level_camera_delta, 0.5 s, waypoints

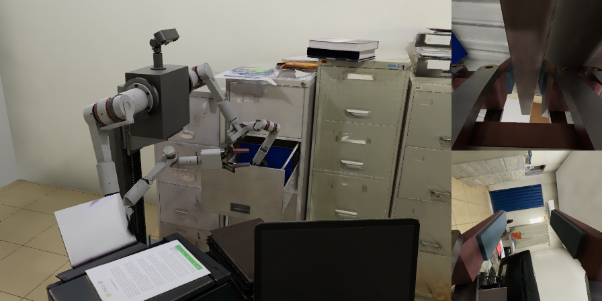R 90 622 1617, 99 -9 -6, -10 -99 -11, 56. L 119 863 2004, -39 87 29, -35 15 -92, 23. Camera 1007, 0 34 94, 100 0 0

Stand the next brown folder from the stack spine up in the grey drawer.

R500500500 L501498500501500500515
